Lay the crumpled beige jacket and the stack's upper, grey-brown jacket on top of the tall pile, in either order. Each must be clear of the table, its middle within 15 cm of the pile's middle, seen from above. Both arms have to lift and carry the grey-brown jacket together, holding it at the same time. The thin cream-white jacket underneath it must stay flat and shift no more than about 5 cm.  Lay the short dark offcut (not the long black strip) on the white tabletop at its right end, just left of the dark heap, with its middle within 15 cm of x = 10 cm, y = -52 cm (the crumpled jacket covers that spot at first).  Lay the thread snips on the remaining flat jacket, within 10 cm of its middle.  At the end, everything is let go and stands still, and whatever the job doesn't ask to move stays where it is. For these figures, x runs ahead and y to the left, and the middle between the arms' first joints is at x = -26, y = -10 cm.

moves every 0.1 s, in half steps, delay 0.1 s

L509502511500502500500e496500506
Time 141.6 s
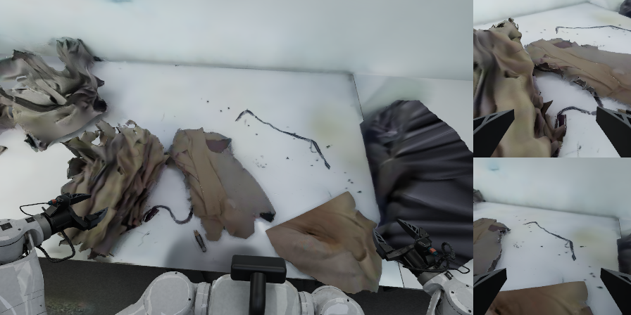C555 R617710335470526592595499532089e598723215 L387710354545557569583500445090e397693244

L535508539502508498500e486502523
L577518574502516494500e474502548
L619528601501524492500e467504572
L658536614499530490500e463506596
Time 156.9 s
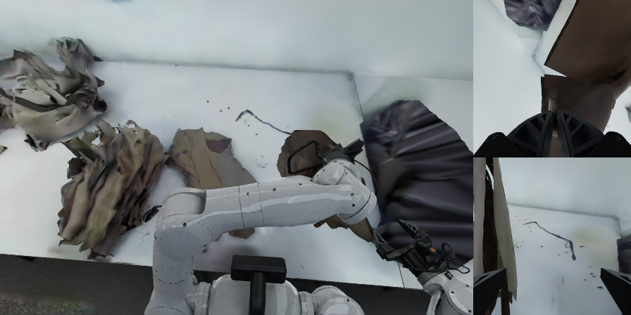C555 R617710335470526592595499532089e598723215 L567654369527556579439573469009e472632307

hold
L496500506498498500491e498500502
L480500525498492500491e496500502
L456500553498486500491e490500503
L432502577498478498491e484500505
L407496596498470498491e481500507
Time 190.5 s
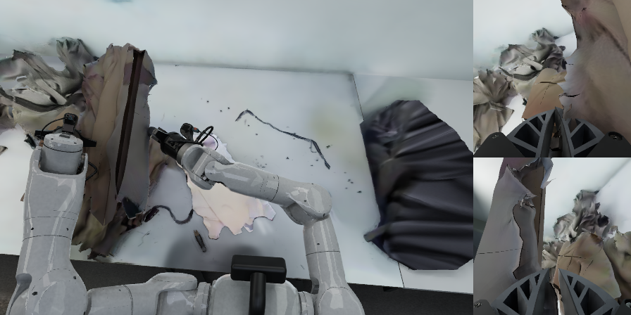C555 R429669397424511564532592522010e553689342 L369668396459552575586549513009e413643269

R472502498502500506491 L470506500502500498491
R470504498502500504491 L468506500
R470502496504500504491 L468508498500502498491e500500504
R470502496504500506491 L468504500e500500504
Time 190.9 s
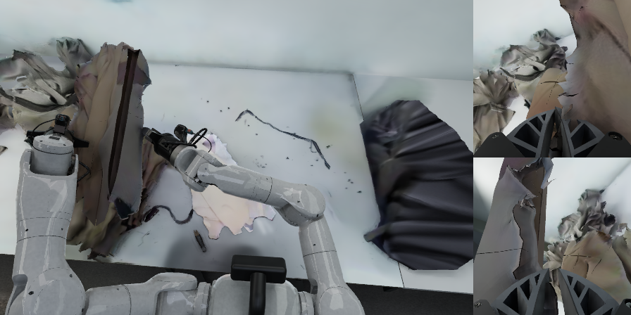C555 R424669397424507564528593523010e548690342 L363668396460551576587548513009e411645270

R470504496502500506491 L466506498500498500491
R472504498502500506491 L470506500502500500491
R476502496e482492495 L474508498
R476506496502500504491e484492495 L472512498502500498491
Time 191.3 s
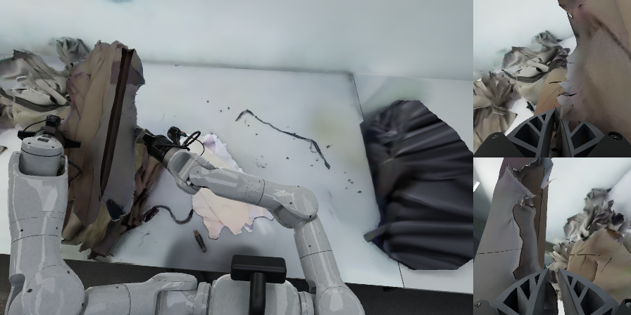C555 R419670396423503564525594525010e544691341 L357668396461550577586549513009e410645271

R476506498 L472514500
R474512496502500502491 L470518498500500496491
R476512498502502504491 L470514500
R476512498 L468516500500500496491
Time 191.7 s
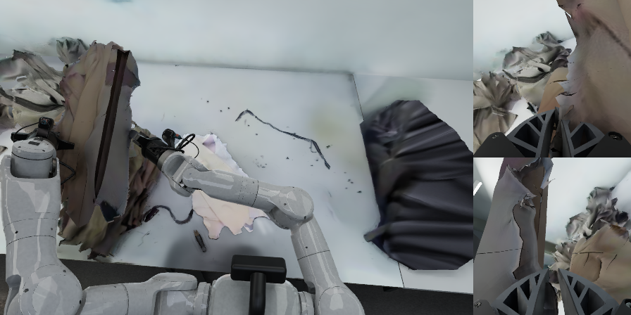C555 R414671396424501564523594526010e540691340 L352670396462549579587548513009e408647271

R474512496502500502491 L470518500
R474510496504500504491 L470518498500500498491
R480510497 L474516498
R484516497 L476522498500500496491
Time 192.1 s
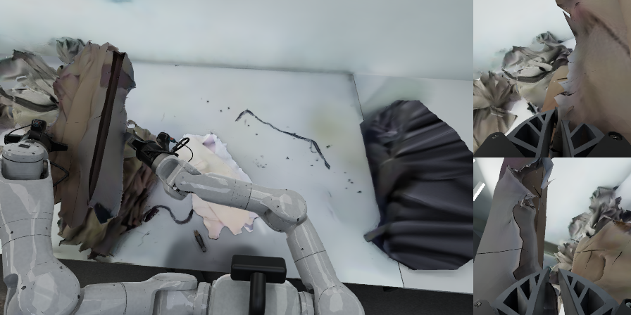C555 R410673396424499565521594527010e536692339 L347672396463548579588546512009e406649273

R488520499e494500498 L480528501
R488524499e494500498 L478532498498500494491
R490522499504500502491 L478528498
R488522497 L476528498500500496491
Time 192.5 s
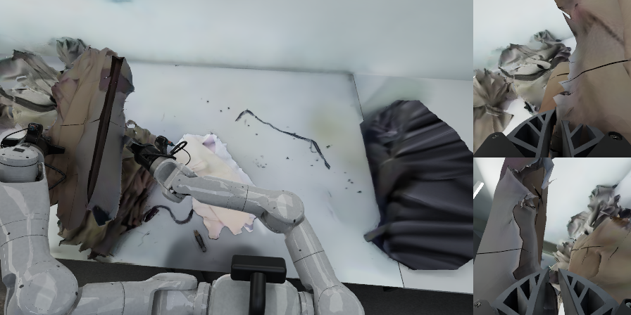C555 R407677396424498565520594527010e534693338 L344676396466549580589544511009e404651274

R488526497 L478532498
R488520497 L478530498500500496491
R490518499 L482524499500500496491
R494516500504502502490 L484524499498500496491
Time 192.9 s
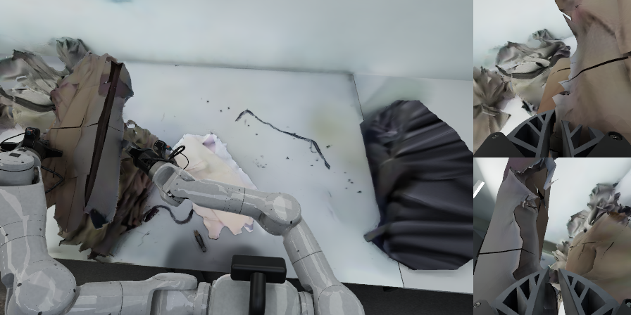C555 R405682395424497564520594528010e533695338 L340681397468549581590542511009e402654275

R496516500 L486524499
R496518500e498500500 L486526499498500496491
R496514500e498498500 L488524497
R496512500 L488520497
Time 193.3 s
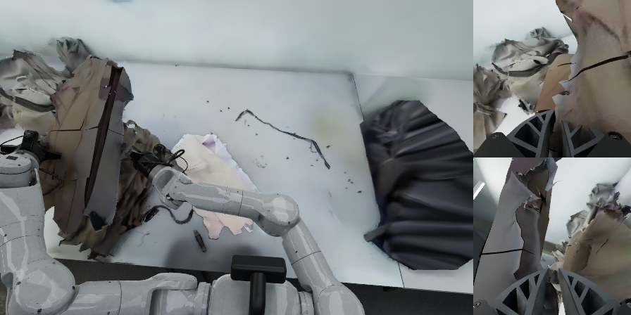C555 R404686395424496565519594528011e532697337 L338684397470550581591539510009e401656276

R496510500 L490520499500500498491
R498512502 L490518499
R498510502 L492516497e500498506
R498508502 L494512498e502496506
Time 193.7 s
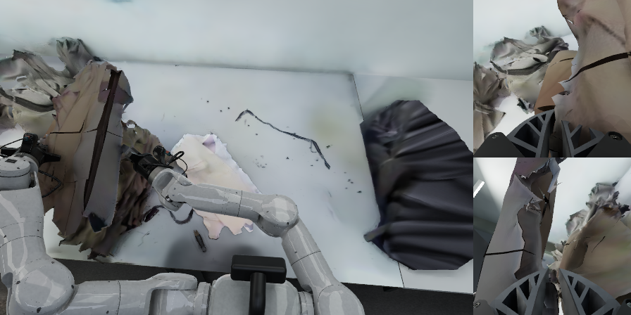C555 R404688395424496565519594529011e531697337 L336687397471549582592539510009e400657276

R498508500 L494514498498500498491
R500506502 L494514500
R500506502 L494514500
R500504502 L496514498
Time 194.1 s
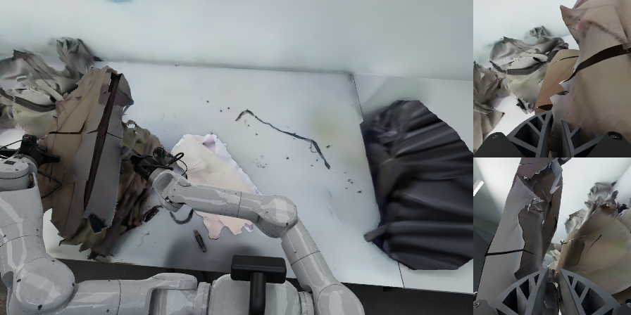C555 R403690395424496565519594528011e531698337 L335688397471549582592538510009e400657277

R498506502 L496514498498500498491
R498506502 L496514500
R500506502502500502490 L496512500
R500506500 L498512500
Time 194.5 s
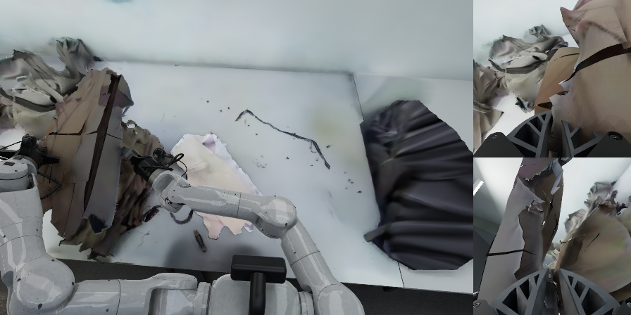C555 R403691395424496565519594529011e531699337 L335690397471550582592537509009e399658277

R500506502 L496512500500500498491
R500506502 L496514500
R498506500 L496514498
R498506500 L496510498498500498491
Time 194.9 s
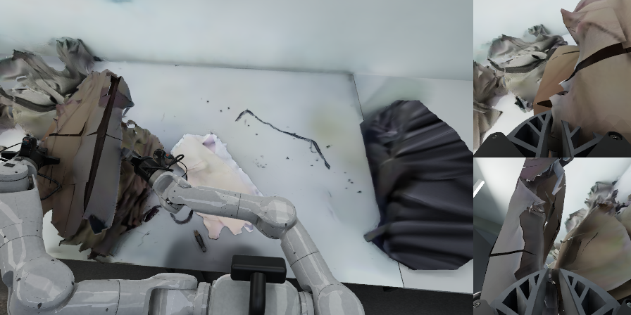C555 R403692395424495564518594529011e531700337 L334691397472550582592537509009e399659277

L498508500
L500506500
L502506500
L502506500
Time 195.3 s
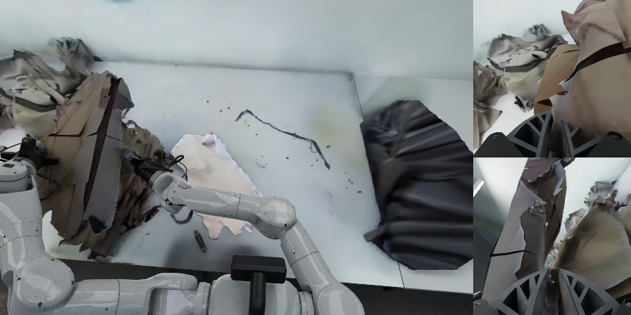C555 R403693395424495565518594529010e530700337 L333692397472550582593537509009e398659278

L502506500
L502504500
hold
hold
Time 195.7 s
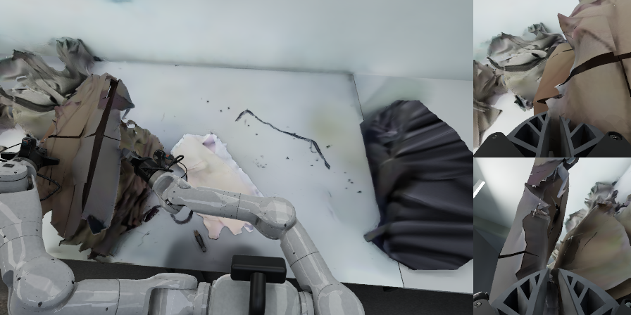C555 R403693395424495565518594529010e530701337 L333692397472550582593536509009e398659278

hold
hold
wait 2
R500504500 L502504500
R500506500 L502508500
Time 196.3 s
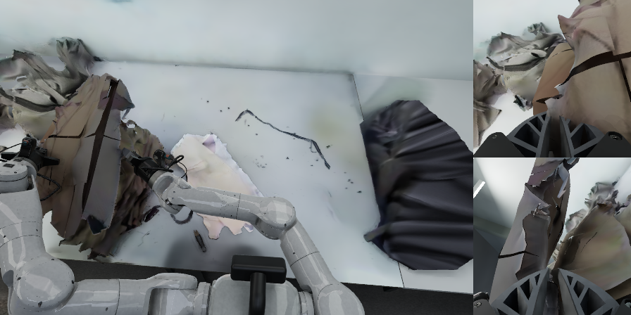C555 R403693395424494565518594529010e530701337 L334693397472551582593536509009e398659278

R500506500 L500510500
R500506500 L500506500
R500506500 L500506500
R500506500 L502506500
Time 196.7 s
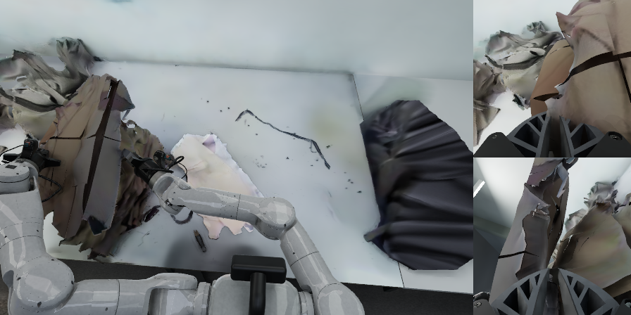C555 R403694395424494565518594529010e530701337 L334695397472551582593536509009e398659278

R500504500 L500506500
R500504500 L500504500
R502504502 L500504500
R502506502 L500506500
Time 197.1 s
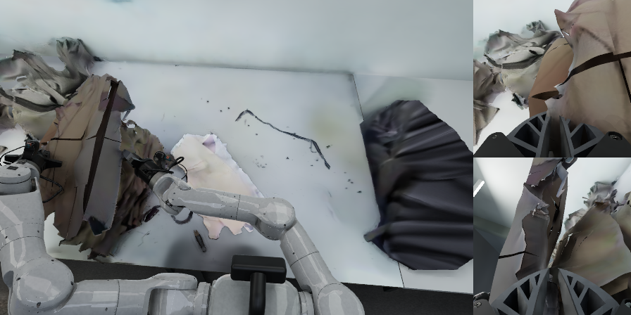C555 R403695395424494565518594529010e530702337 L334696397472551582593536509009e398660277

R502506502 L500506500
R502506502 L500506500
R502506502 L500504500
R502506502 L500504500
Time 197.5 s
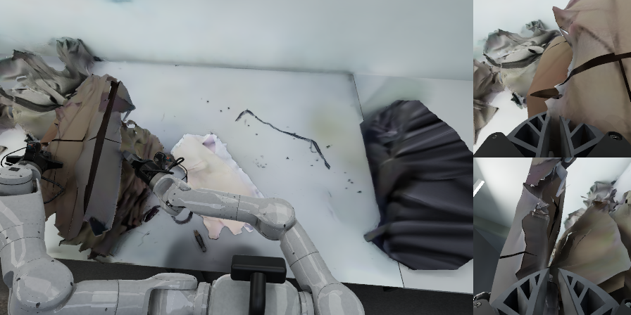C555 R403696395424494565518594529010e530702336 L334698397472551582593536509009e398660277

R502504502
hold
hold
hold
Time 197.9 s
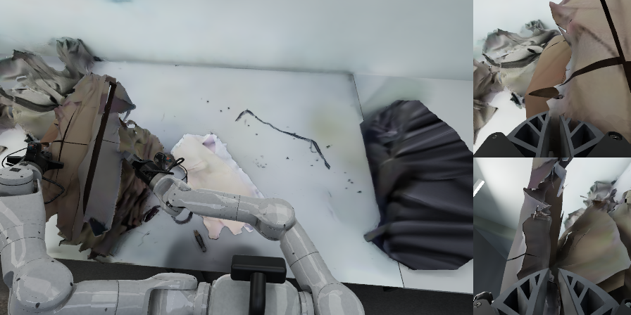C555 R402696395424494565518594530010e530703336 L334698397473551582593536509009e398660277

hold
hold
hold
R500500500500502500531 L500500500500500500531
R500500500500502500531 L500500500500500500531
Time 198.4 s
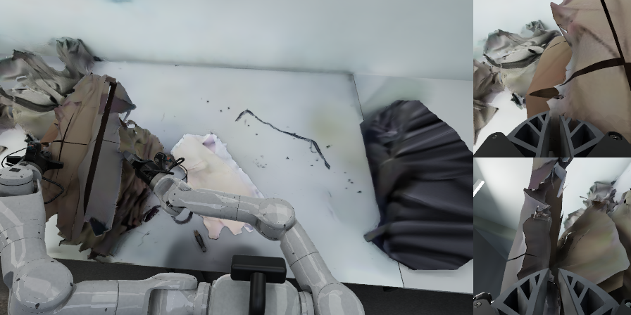C555 R403697395424494565518594529013e530703337 L334698397472550582593536509013e398660277

R498500498500500500523 L500500500500500500523
R500498498502498500505 L502500498500500498505
R505490492 L502490494
R511484491 L501480492
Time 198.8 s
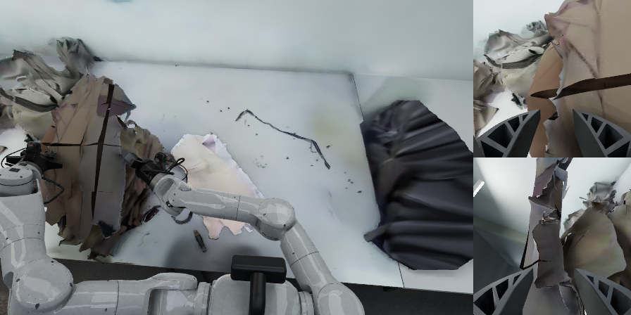C555 R403696395424494565518594530040e531702337 L334697396472550582593536509039e398660277

R513482489 L499472490
R517482491 L499468490
R515480491 L499466490
R515480491 L499466490
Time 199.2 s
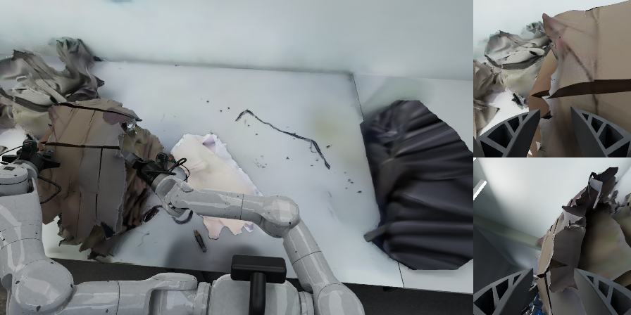C555 R405693392424494565518594530040e534701338 L335693395473551582593535509039e399658276

R515482489 L497466488
R515484491 L497468490
R508490497 L498480494
R504496500 L500492498
